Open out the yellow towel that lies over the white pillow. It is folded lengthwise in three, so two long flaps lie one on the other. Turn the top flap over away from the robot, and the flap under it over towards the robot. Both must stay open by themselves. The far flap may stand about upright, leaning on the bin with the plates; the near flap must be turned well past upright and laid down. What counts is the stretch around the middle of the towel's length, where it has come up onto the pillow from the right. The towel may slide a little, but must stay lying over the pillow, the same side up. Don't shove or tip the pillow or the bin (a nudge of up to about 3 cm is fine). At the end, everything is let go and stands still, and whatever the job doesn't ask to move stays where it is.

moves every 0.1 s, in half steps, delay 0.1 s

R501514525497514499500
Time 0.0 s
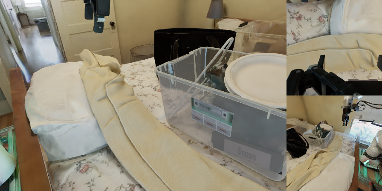C532 R467531377477597509458481589087e372453326

R503528550496528498500
R502544583493544497494
R501554605491556496494
R500566627488568496492
R502574640488578496500
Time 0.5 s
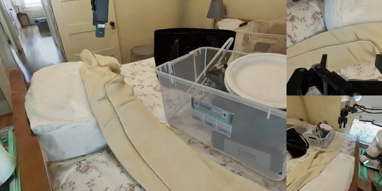C532 R467536387481598510477486596081e374453329

R500584657488588496492
R502592668485594495495
R503596677485600495492
R505598680485602495495
R509592675486598497493
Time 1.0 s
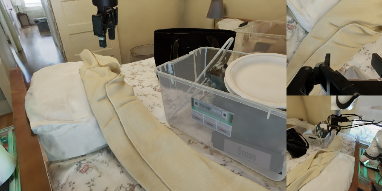C532 R467553416492599509531494595069e382452339

R516584667486594497500
R521574649486584497494
R523566636488576496500
R522556620489566497494
R520550610491558496500
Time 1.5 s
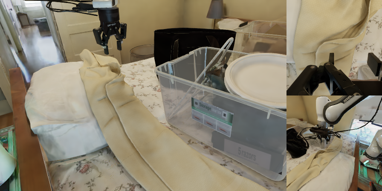C532 R467568443499600503576499565060e398455355

R519530577493540497500
R517516551496522498500
R516502526497512499500
R515494512499506498500
R511490507
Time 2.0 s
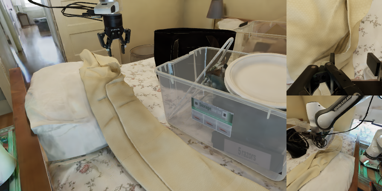C532 R468574454499600501587500549057e407459363

R509492504
R506494501
hold
hold
hold
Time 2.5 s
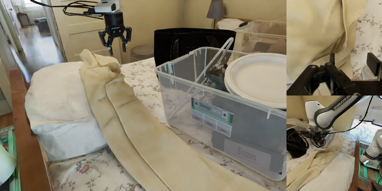C532 R469573455501600501588499548057e407460363

hold
hold
hold
hold
hold
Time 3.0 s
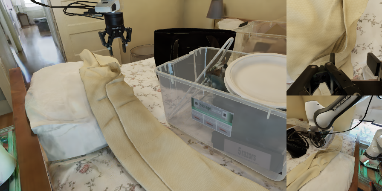C532 R469573455500600500588500548057e408460364

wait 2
R499530503498500501500
R498560504498500504500
R497564507
R501578509
R503584512501502502500
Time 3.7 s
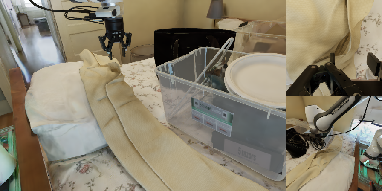C532 R468579454498600497588503548057e410462366

R508586514502502503500
R514586515500500504500
R527578521499500506500
R536570527500500507500
R552558539500500507500
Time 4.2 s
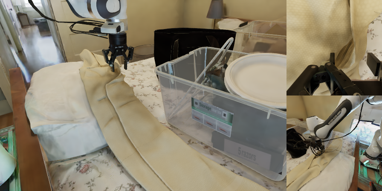C532 R469594455495600495588507547057e417468372

R564552543499498510500
R576542547496498512500
R586538548497496514500
R591540549495496515506
R590544550497496514506
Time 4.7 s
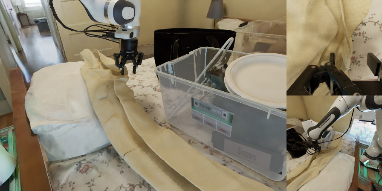C532 R479601461489599492588514545059e426479380

R586548553498496513511
R581550556500496512507
R578556555501496509514
R576560554501496506509
R567556552505496504514
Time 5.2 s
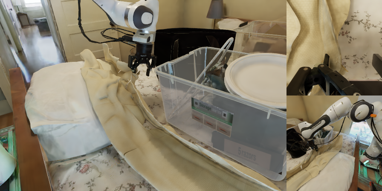C532 R493609467483598488587521544077e436496388

R561550549507496503507
R548526541507496500505
R539504532508496498500
R526474524506496499500
R517450516506496499500
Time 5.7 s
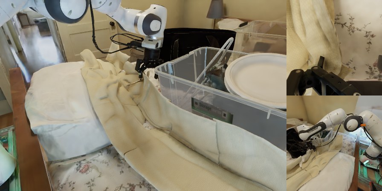C532 R501616473483598489587520544087e439511392

R512420512504496500500
R508398505506496501500
R504414500
R502440499
R500470496504496502500
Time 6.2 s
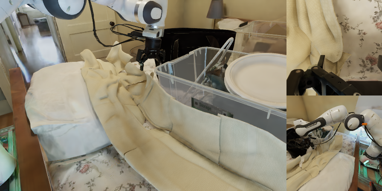C532 R503604475485598489588518545087e439509392

R498490497503496505500
R498498497503496505500
R498498497503496505500
hold
hold
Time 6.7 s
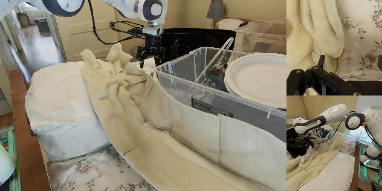C532 R503602474485598489587519546087e438508392

hold
hold
hold
hold
hold
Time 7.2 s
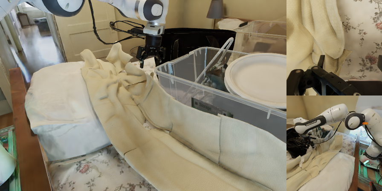C532 R503602474483598490586519547087e438507392

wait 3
R497466507501506497500
R494436513502510496500
R467426511501512497500
R439428507499512498500
R420444500497512502500
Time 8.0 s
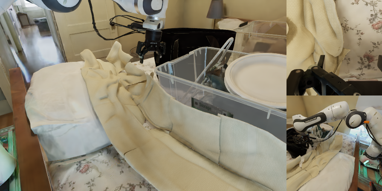C532 R503594476484598493588518545087e437504391

R402462490495510503500
R397474481494510501500
R395480478494510501500
R419488479497510499500
R420496474497510499492
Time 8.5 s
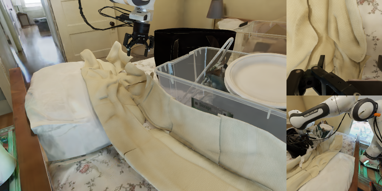C532 R487586476480597491588522541087e431491388

R422504468497512499492
R424526465497514499486
R430540466499514498492
R444540474499512498494
R459542479501510497492
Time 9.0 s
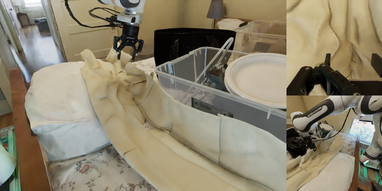C532 R474589471476597490589526537071e426482385

R470538486501510497491
R478536490501508494494
R481530493501508494500
R483526496501508494500
R486520499501508494500
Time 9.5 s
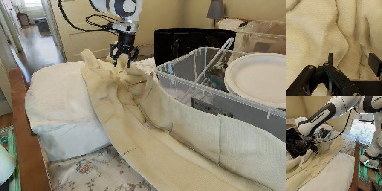C532 R469596468475596490590527534062e425481384

R487518501501506494500
R488518500502506496500
R488518500502506496500
R491514501501506494500
R495508503501506494500
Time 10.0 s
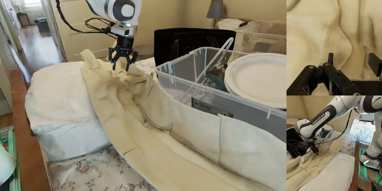C532 R467599467475596491591527533062e425480384

R496504505501504494500
R497502507501504494500
R497500507501504494500
R497500507501504494500
R498500504
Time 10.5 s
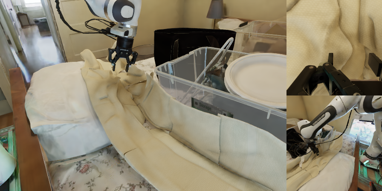C532 R467600467475597491591526532062e424480384

hold
hold
R502502496
R505502497
R505502497
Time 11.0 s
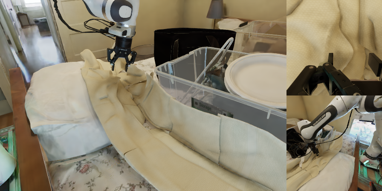C532 R466599468477597492592525531062e424480384

hold
hold
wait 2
R498508501495498515500
R497516499488496531500
R497522499486494542500
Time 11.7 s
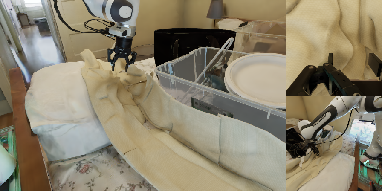C532 R466600467475596490591527531062e424481384

R502530511487494548500
R507534515490494548500
R504534518492494547500
R503530520494496544500
R499524522495496541500
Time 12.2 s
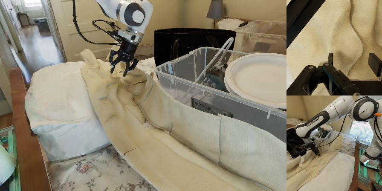C532 R464603464455587478582550529062e431493390

R498516520497498537500
R497512518499500533500
R495508515501500528500
R492506510503502524500
R487500506502502522500
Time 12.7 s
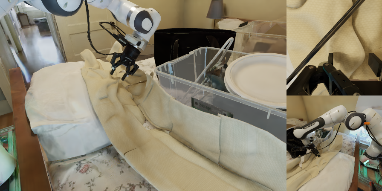C532 R462606464443577473573563526062e436508394

R482496502502502522500
R479490501502502522500
R478488499500502523500
R477486500502502522500
R471482499502504522500
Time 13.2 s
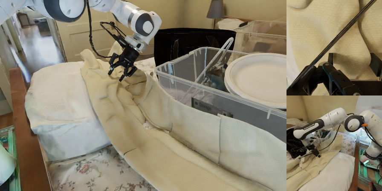C532 R459606463438573471569568525062e437511394

R468478498503504520500
R467472499503504517500
R464458499503502517500
R462442500502502515500
R460426499502502515500
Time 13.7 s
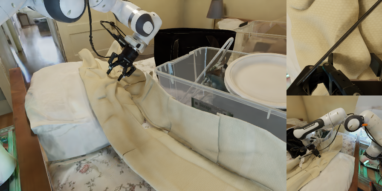C532 R457605463436571471567570525062e437510394

R458414497503502512500
R456408497504504510500
R451404493503504505500
R446402489504504500500
R442400486505504497500
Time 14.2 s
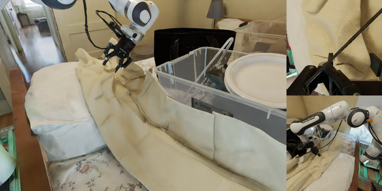C532 R454592464436572472567569527062e435501392

R450428488505504497500
R461454486
R472482489
R480498491501504506500
R485504495500504507500
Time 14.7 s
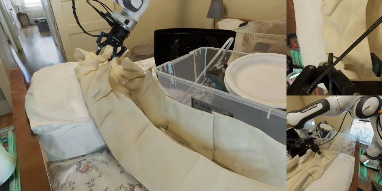C532 R449581463440575473570566528062e429489388

R490502499501504506500
R494498501501504506500
R499496503
R501494502
R501496502
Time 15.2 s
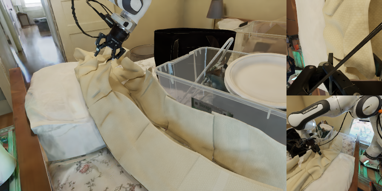C532 R447582462437573474568568527062e430488387

hold
hold
hold
hold
R471468492505498485493
R443438484511498472493
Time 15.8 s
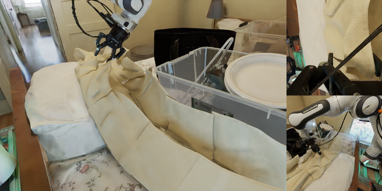C532 R447582463437573475568568527061e429486386

R417422471514498458491
R399414454516498450500
R395426440517498447494
R400446430515498448500
R429470434513500459500
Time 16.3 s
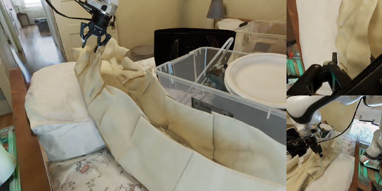C532 R432569463454587483581549532049e413468375

R436488434512500458500
R441498438515500456500
R436508441516498450500
R429512443519496446500
R428516444519496444500
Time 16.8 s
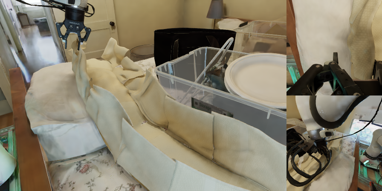C532 R418566456476597491590526534048e392455359

R431520446521496442500
R437532447520496445507
R444540450520496445507
R465530463515496460505
R468536471513496468508
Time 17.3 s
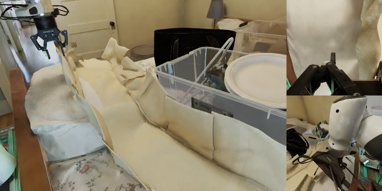C532 R403573448507600502593493536055e376452344

R471542476512496474508
R479536485511496479505
R477536489508496483508e466506498
R481532493508496486508e462506503
R486526497508496486506
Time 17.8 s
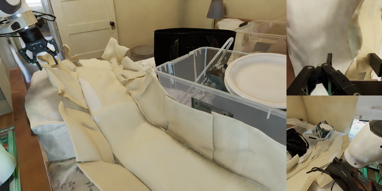C532 R396582443520598506592479535068e371453341

R490520499506496487500
R494514501505496490508
R496510505505494490508
R498508508506496491505
R496506509506496491500
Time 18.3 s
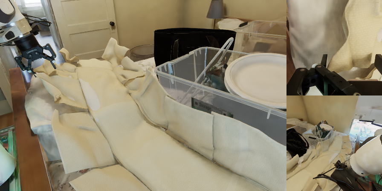C532 R392588440524597507590475535080e366454343

R496504509506498494500
R495504508506498494500
R496502509507498496500e462510500
R497498511507498496500
R500494512505496497500
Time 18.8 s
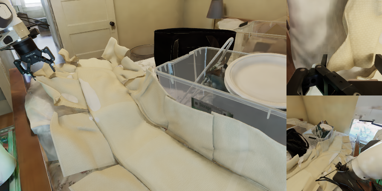C532 R391591439527596508590472534080e362455344

R501490513505494497500
R501490516503494498500
R501490516503492498500
R499490514503492498500
R499490514502494499500
